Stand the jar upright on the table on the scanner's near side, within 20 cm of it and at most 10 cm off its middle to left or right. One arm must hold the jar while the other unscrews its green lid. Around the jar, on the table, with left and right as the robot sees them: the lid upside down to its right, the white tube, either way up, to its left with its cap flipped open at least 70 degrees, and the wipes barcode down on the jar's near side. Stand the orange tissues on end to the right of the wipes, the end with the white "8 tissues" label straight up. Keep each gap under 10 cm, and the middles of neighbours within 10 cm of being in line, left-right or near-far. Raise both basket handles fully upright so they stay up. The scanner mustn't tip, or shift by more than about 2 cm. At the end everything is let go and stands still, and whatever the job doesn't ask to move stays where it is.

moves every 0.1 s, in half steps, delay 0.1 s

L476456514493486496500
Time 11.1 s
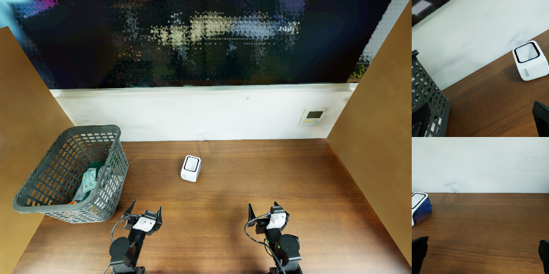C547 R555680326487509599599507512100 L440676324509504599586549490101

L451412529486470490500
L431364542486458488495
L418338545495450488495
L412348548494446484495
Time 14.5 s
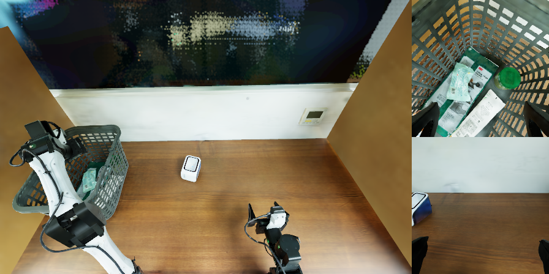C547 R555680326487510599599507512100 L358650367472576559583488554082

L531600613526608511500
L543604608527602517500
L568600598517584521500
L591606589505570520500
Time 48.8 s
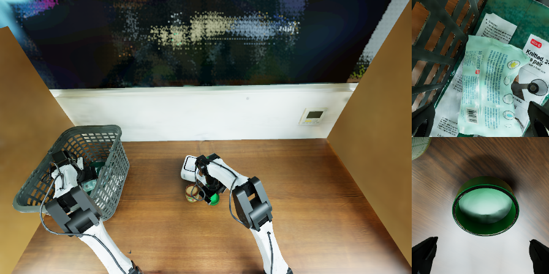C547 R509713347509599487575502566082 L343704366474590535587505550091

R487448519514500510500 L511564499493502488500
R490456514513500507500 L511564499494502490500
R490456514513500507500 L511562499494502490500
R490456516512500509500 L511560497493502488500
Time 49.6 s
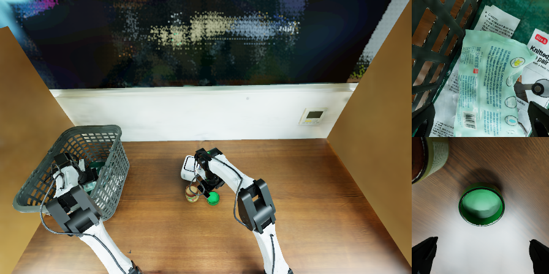C547 R507705351505600494575500566082 L344708366476591534587505550091

R499504498 L506528500496502493500
R499504498 L504510501
L497494503
L497492503
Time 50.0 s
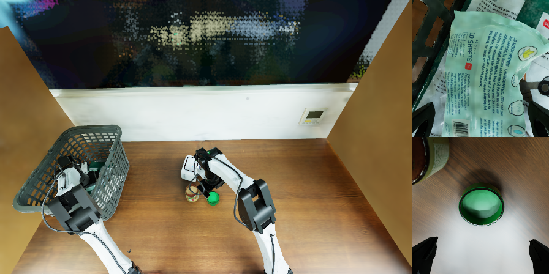C547 R507705351505600494575500566082 L345713366480593531587502549091

L497492503
L497492503
L497492503
L497494503
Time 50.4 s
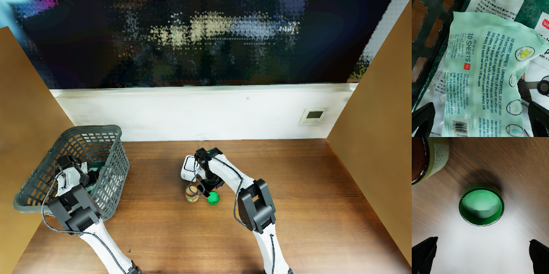C547 R507705351505600494575500566082 L345713366480593532587502549091

L498496501
hold
hold
L500500502502500500460
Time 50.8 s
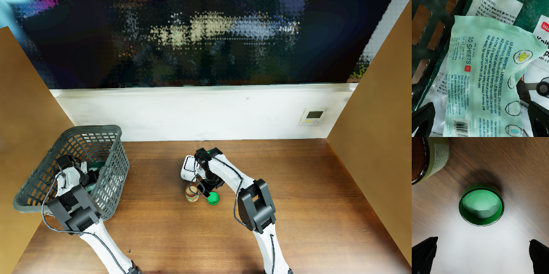C547 R507705351505600494575500566082 L345712366480593532587502549091

L500500502502500500460
L500500500500500500474
L500500500500500500478
L500500500500500500478
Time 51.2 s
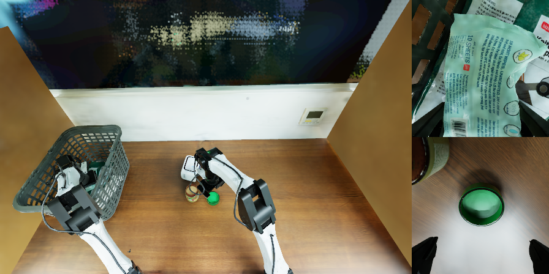C547 R507705351505600494575500566082 L345712366480593532587502549067

L500500500500500500479
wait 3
L504498501
L510494501
L515492500
L518490501
L523482500
L527474501
L525442498
L523410498
L529366499511496499490
L529330509523494500490
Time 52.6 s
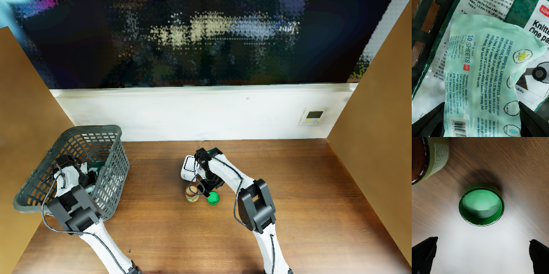C547 R507705351505600494575500566082 L348710363484595527587501549066

R479484503498512531500 L542304506534492494490
R455466505499524562500 L547290504542490490490
R438444501495532585506 L558290498545490485490
R435414496491538599506 L560298492548488483490
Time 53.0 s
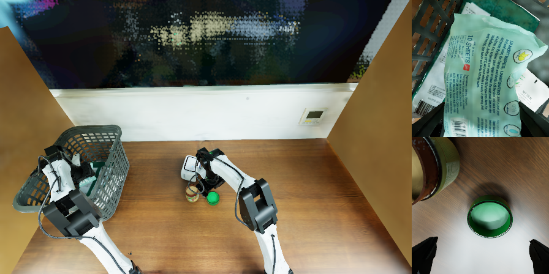C547 R503706352489599494578512562083 L354687362489592537586490551066

R423398493489536607507 L564308485548486481490
R420398484481532609505 L571312479548486481490
R421402478473524607506 L586316477551488480490
R428402475467520605500 L595320475551488480490
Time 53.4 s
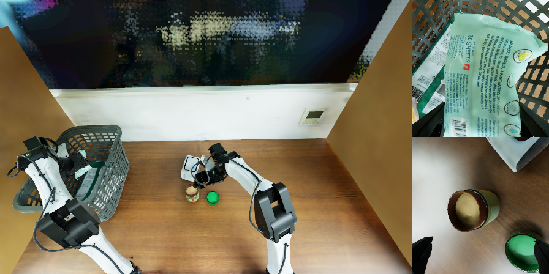C547 R491695356440580504571551549092 L362662360494584555580472552066

R437402474463510596500 L616340467552492476490
R448402468459502587500 L628366467548494473490
R456408468460494575500 L651408466542504463490
R467414467459490564500 L665438470539510458490
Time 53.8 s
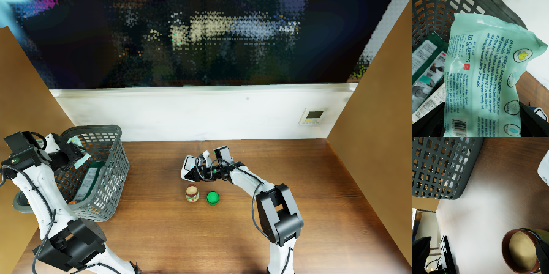C547 R480684359409542505540582541094 L377637355496566575576453545066

R473424468460484552500 L680480474535522453490
R476440471458480543500 L686508475529528452490
R476460473458478535500 L682534474522534448490
R477484476454478527500 L678550473518538447490
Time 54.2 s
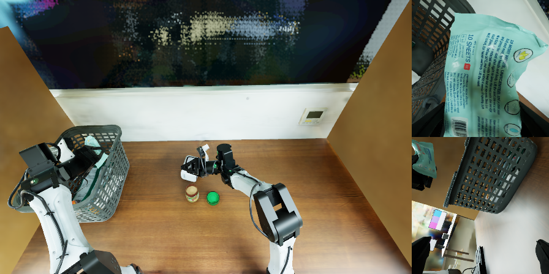C547 R474668359400510498508591541094 L401633352513548587569433527066

R477492478453476521500 L671562469514542446490
R473490477454474517500 L670570463512544445490
R470484482457474516500 L664574457508548442490
R466470489461478515500 L659580452503552439490
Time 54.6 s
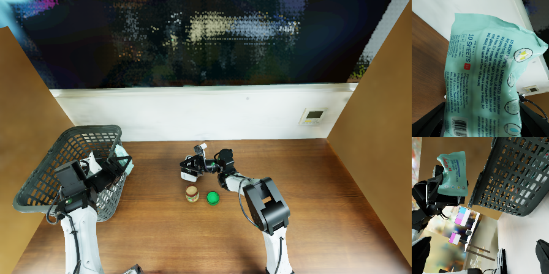C547 R470663358401491487487593534094 L425644350540531586557418503066

R459474490465484508500 L643584450493552438490
R453482488471490501500 L630588444485554438490
R465486491484496500500 L590560455481538454490
R480488499493500502500 L554536464477524469490
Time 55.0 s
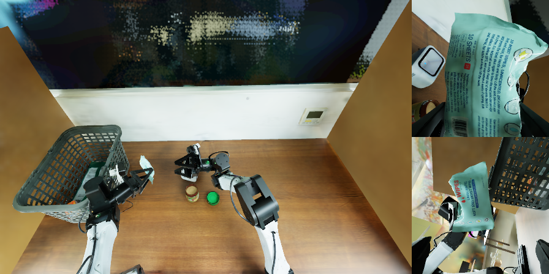C547 R464661355403485480481596519094 L445655345566512574534407486066

R493490504 L528516478484514483490
R496490507499504504500 L520510485492508492490
R496492507499504504500 L518510486493506494490
R496492507501504504500 L516510487495506495490
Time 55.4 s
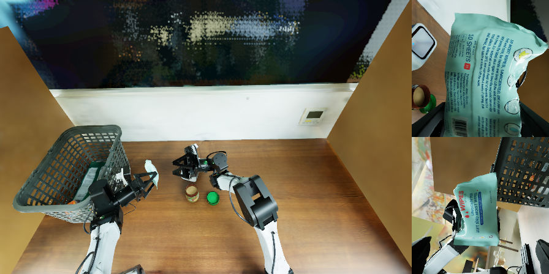C547 R463661355403485479482597517094 L448658343571511570525404490066

R497492505 L513508489497504497490
R497496503 L508504492
L505498495
hold
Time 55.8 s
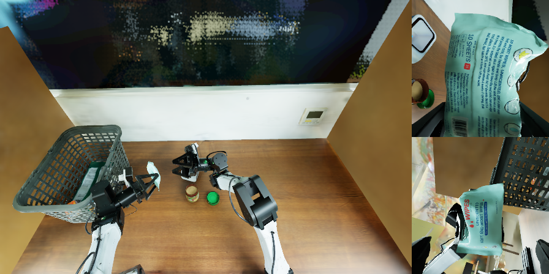C547 R463660356403484481480597517094 L450659342572511568523403492066

hold
hold
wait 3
R481496493501500502500
R464492489503500503500
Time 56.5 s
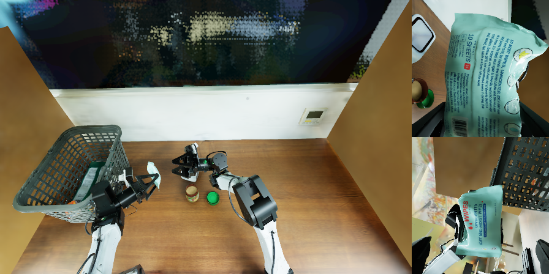C547 R462659356403484481480596518094 L450659342573511568523403491066

R448488485505502505500
R444486486507502506500
R448488493507504504500
R452490496505506503500
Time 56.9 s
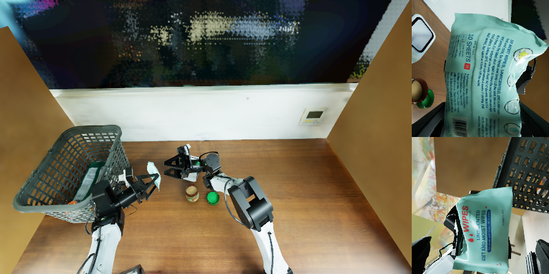C547 R454658352404482479478596517094 L450659342573511568523403491066

R457490497507506504500
R459490498508506502500
R465494501506504501500
R471494501506504501500
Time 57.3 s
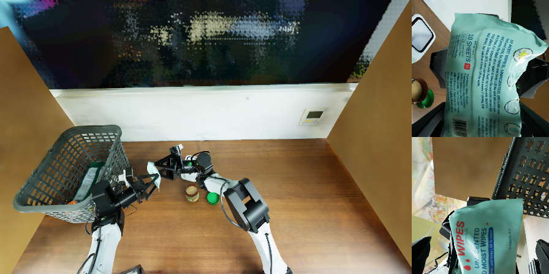C547 R446656351404482479478596518094 L450659342573511568523403491066

R477498500
R483500502
R487500501
R491502504
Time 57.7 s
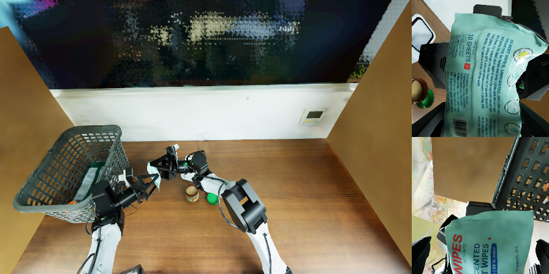C547 R442655350404481480477595519094 L450659342573511568523403491066

R495502503
R497504503
R500504502
R500504502
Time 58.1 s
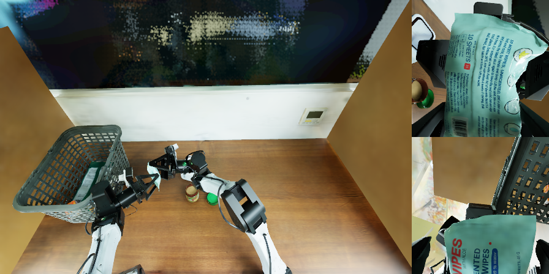C547 R442655351404481480477595520094 L450659342573511568523403491066

R500504502
hold
hold
R500500500502500500460
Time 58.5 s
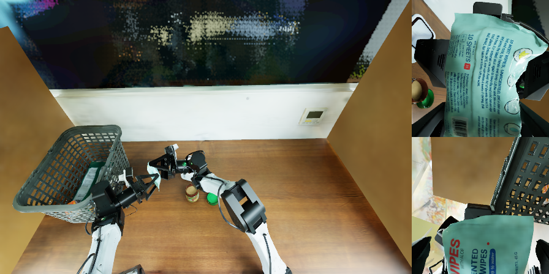C547 R441655351404481480478595520094 L450659342573511568523403491066

R500500500500500500460
R500500500500500500469
R500500500500500500480
R500500500500500500481
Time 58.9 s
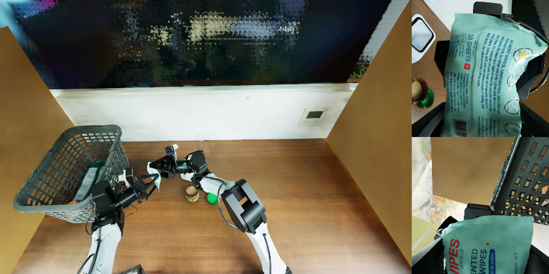C547 R441655351404481480477595521063 L450659342573511568523403491066

R500500500500500500482
R500500500500500500482
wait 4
L500500500500500500526
L500500500500500500526
L500500500500500500519
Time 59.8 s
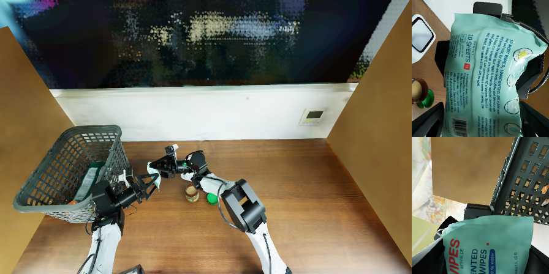C547 R441655351404482481477595521063 L450659342573511568523403491081

hold
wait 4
R528506505
R555510512
R569524511499498496490
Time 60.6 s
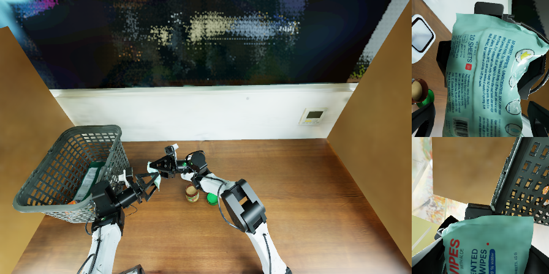C547 R442655350404481480476594523063 L450659342573511568523403491091

R579532520497498489490
R561538513503498478490 L470474505501486513500
R537540501514494470490 L438446507502472525500
R524530487530492472490 L405400517513462547492
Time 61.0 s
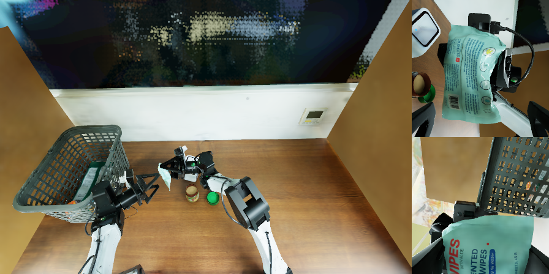C547 R450667356402490483488598514062 L449660341571516568522402500091

R523506481548490483490 L383372522523456564492
R526490486558488490490 L369376520516456574490
R524482494562488491490 L358388515507456578494
R526478494568486493490 L343404518498458580492
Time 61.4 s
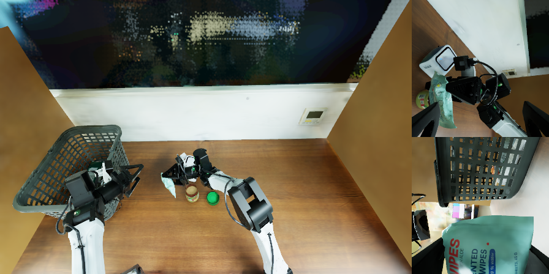C547 R451682353403514479511598514062 L434643341549532581544411509080

R526476496570486491490 L333422515488462580494
R528480488578480485490 L323450513477466575492
R530484481584476478490 L318472511469470573494
R532488463596462473490 L319510507461476564500
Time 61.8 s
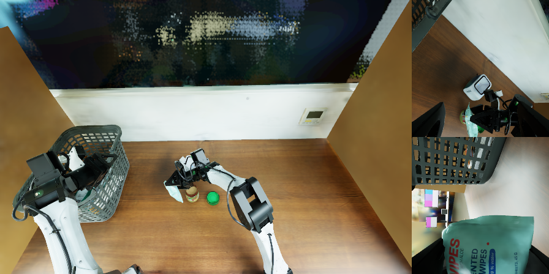C547 R456691349410536474528591530062 L410632343520554582567431529070

R534494447604452465490 L321536504457480557500
R531496434605438461490 L329566498451486547500
R536502433602434456490 L338582494448488542500
R547514446595430452490 L353596487445492540500
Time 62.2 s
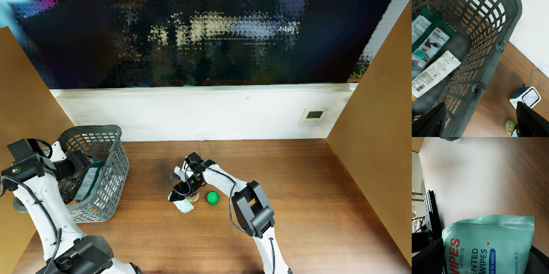C547 R462698337432568472536564568062 L385640345498575566576458549068

R559530455586432447490 L362602483441496537500
R572550461574432438490 L370608475440498534500
R579560466567432432490 L371614471440498534500
R566564484553448447490 L377618463438498532500
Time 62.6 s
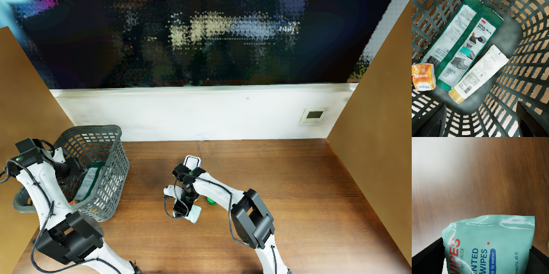C547 R469705327466592484517523596062 L367659345486590541580486558068

R550568496538462464490 L378618459439500530500
R535560507523480481490 L378616450443498529500
R525554506511492488490 L380616443448496526500
R517544498504496493490 L409600446460494519500
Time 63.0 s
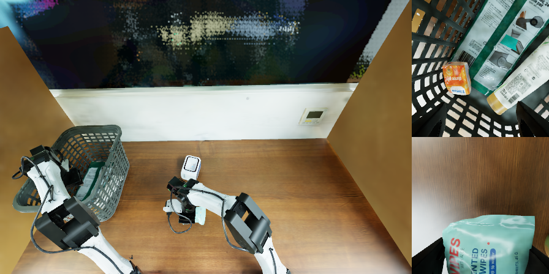C547 R475716326485599498499501600062 L351679341475596513581514557068

R515542491 L441596450468494511500
R514532487 L468574465480496505500
R510526486 L482556475487496501500
R508518485 L487536480490496499500
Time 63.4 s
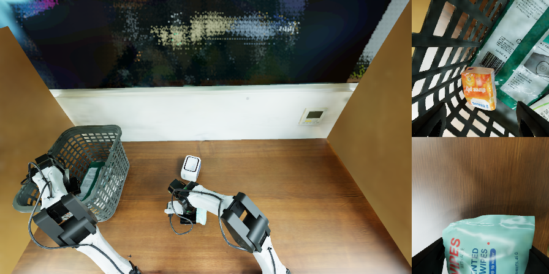C547 R476720327487599501498499600062 L343692337468595501579526555068

R508516485 L486526482494496500500
R508514485494500499490 L486522484494496499500
R508514485494500499490 L487520484494496499500
R508514485 L487518484494496499500
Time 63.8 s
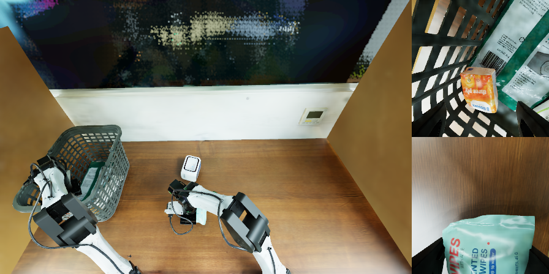C547 R476721327487599501498499600062 L343693336468595500579527555068

R507512489 L487518484494496499500
R502506492 L489516487
R500502494 L494510492
R500502494 L499502498
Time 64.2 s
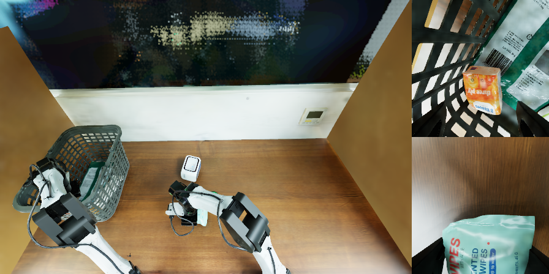C547 R477722326488599500498500600062 L341695334468595497579528555068

R500502494
R500502494
R500502494
R499502496
R499500496
R499500496
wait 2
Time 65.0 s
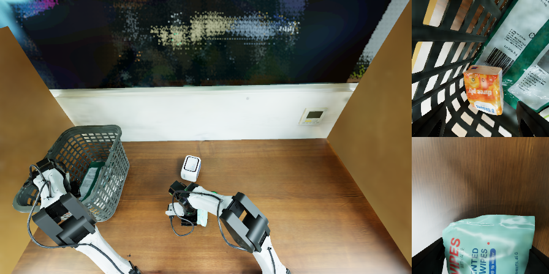C547 R477722325488599499498500600062 L341696334469595497579528555068

hold
hold
hold
R502500500500502500517 L495512497503504497500
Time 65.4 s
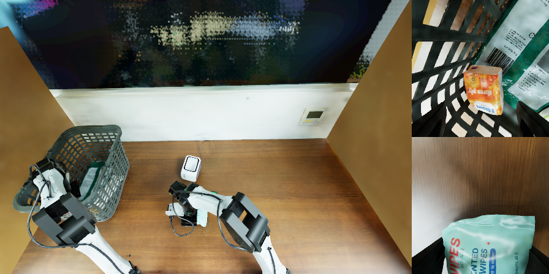C547 R477722325487599499498501600062 L341696334469595497579528555068

R502500500500500500517 L492524490503508495500
R502500500500500500513 L491538487504510493500
R498496508 L498550483501510488500
R500484508 L502548490501510490500
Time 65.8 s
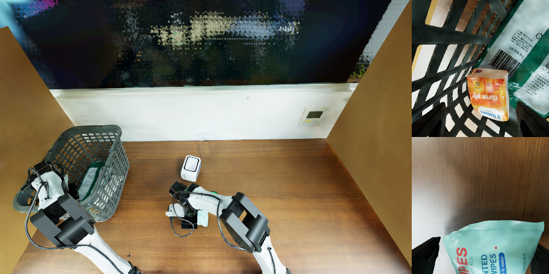C547 R477723324487599497497503600077 L339698332469595498580527554068

R500472508 L505550495502508490500
R496442509 L509552498502506492500
R490412514507502504500 L511552497500504492500
R482384522510502509500 L510546494500502492500
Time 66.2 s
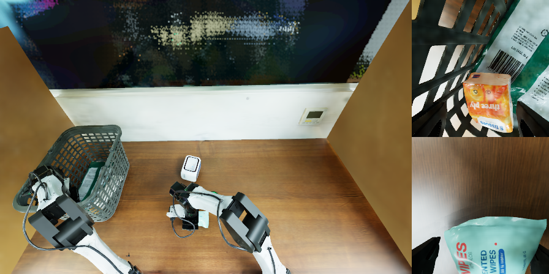C547 R479721322491599494498506600077 L339703332470595500582526551068

R477366525514502512500 L507542496500502494500
R477388525515502514500 L508540494500502494500
R477420525515502514500 L508536494500500494500
R487448517512502511500 L508532492498500493500
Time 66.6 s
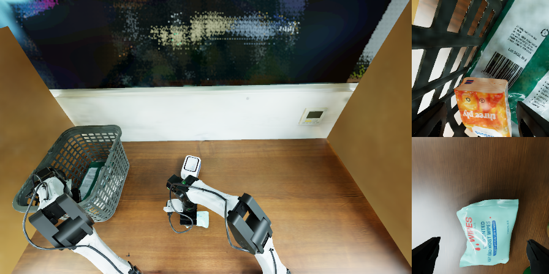C547 R478709323491599494498506600077 L339707332470596501582525551068

R490460514510502509500 L506530493498500493500
R490460514510502509500 L506526493
R492460515511502507500 L506524493
R490464514509500506500 L506520493
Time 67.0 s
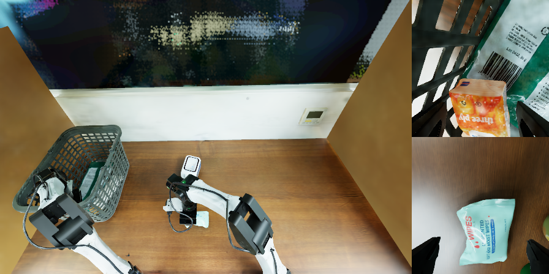C547 R477708324490599495498505600077 L339708332471596501583524551068

R493472513509500506500 L506518493
R498486508 L504518493
R503498503 L503514495
R504504501 L501508496
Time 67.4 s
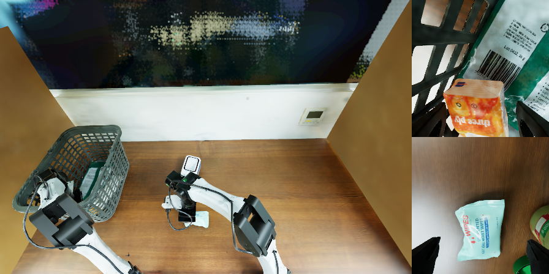C547 R476703325486599498498501600077 L340710332473596500583523550068

R504506501 L499504496
R502506499 L497502495
R502504499 L497500495
R502504499 L499500496
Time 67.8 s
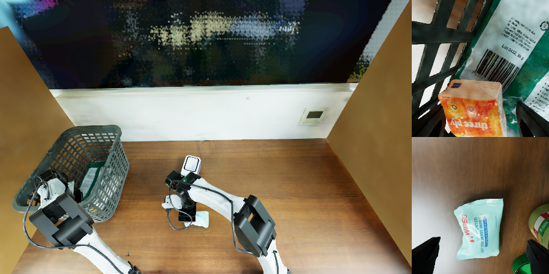C547 R476703325487599499498501600077 L340711332474596501584523550068

R502504499 L497500497
R502504499 L497500497
R502504499 L499498498
R502504499
R502504499
R502504499 L499498498500500502492
R502504499 L499498498500500502492
R500504498 L500498500500500502484
L501496504501500502484
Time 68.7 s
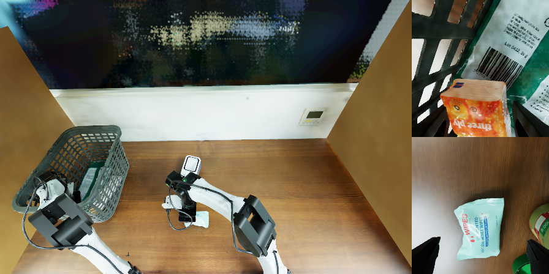C547 R477703325487599499498501600077 L340711331474597500583523550058

L501496504501500502484
L501494504502500500486
L501492504502500500492
L500492506502500500492
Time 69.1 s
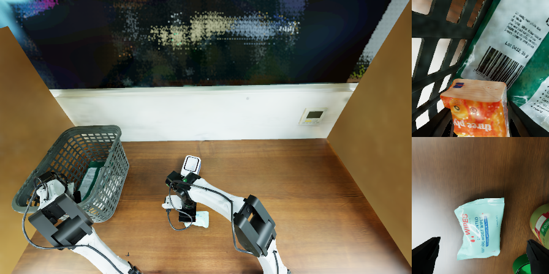C547 R477703325487599499498501600077 L340712331474596500583523550051

L501492504502500500492
L501492504
L501490511
L502488515
L503486519
L501482527
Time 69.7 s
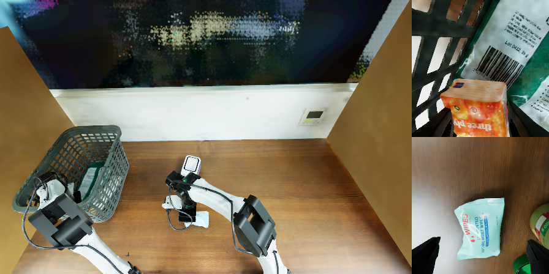C547 R477703325487599499498501600077 L340711331474597500583523551051

L499478527
L500474531
L501452529
L501430527
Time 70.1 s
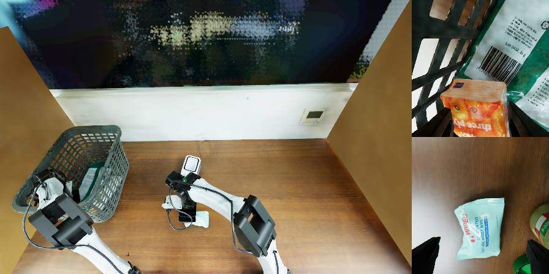C547 R477703325487599499498501600077 L340707331474597499583522552051

L510400534512500503490
L521384540520496501490
L543368544531494500490
L554344549541494500490
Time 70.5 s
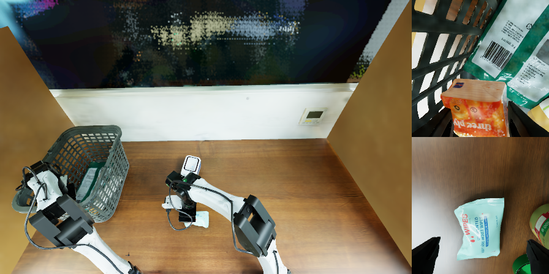C547 R477703325487599499498501600077 L342695332476597499582521554051

L567326544548494500490
L572314543553494503490
L579318539553494503490
L586326534551496501490
